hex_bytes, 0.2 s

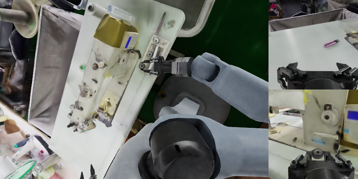R -228 693 -28, -93 37 -1, -1 0 100, 31. L -560 632 -645, -56 60 57, 72 0 70, 103. Camera 743, -36 91 -19, 93 36 0

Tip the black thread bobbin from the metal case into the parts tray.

8067E380A8097FF800CF5800800800800800800000
